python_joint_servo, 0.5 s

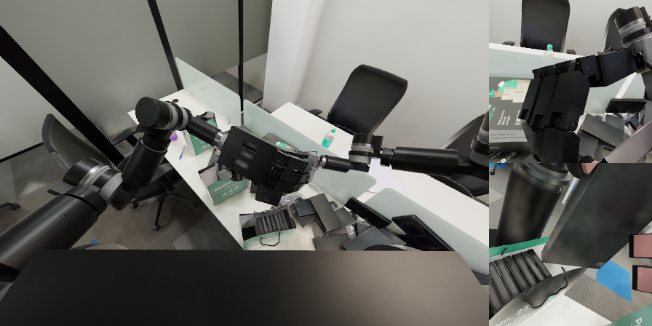R joints -19 64 -17 -73 36 -45 78, 400 -115 420, -71 64 28, 39 70 -60, 68, tips -36 89 160, 4 173 196, -23 183 161, -21 201 132. L joints 20 95 125 75 65 79 94, 418 -71 495, -40 -24 -89, -18 97 -18, 102, tips -30 -94 162, 20 -202 203, 16 -227 178, 15 -245 146. Torso joints 15. Base. Camera 113 1 947, 59 0 -81, 1 -100 0
right.servo_j([-0.328, 1.120, -0.297, -1.269, 0.630, -0.780, 1.366])
right.gripper.move(0.068)
right.move_thumb(-0.036, 0.089, 0.160)
right.move_index(0.004, 0.173, 0.196)
right.move_middle(-0.023, 0.183, 0.161)
right.move_ring(-0.021, 0.201, 0.132)
left.servo_j([0.341, 1.658, 2.183, 1.314, 1.134, 1.378, 1.637])
left.gripper.move(0.102)
left.move_thumb(-0.030, -0.094, 0.162)
left.move_index(0.020, -0.202, 0.203)
left.move_middle(0.016, -0.227, 0.178)
left.move_ring(0.015, -0.245, 0.146)
torso.move(0.015)
base.move(0.000, 0.000, 0.000)

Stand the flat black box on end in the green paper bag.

right.servo_j([-0.328, 1.120, -0.297, -1.269, 0.630, -0.780, 1.367])
right.move_thumb(-0.034, 0.088, 0.162)
right.move_index(0.005, 0.174, 0.197)
left.servo_j([0.344, 1.657, 2.183, 1.320, 1.137, 1.371, 1.626])
left.gripper.move(0.072)
left.move_thumb(-0.030, -0.094, 0.161)
left.move_index(0.004, -0.185, 0.190)
left.move_middle(-0.021, -0.193, 0.156)
left.move_ring(-0.020, -0.211, 0.126)
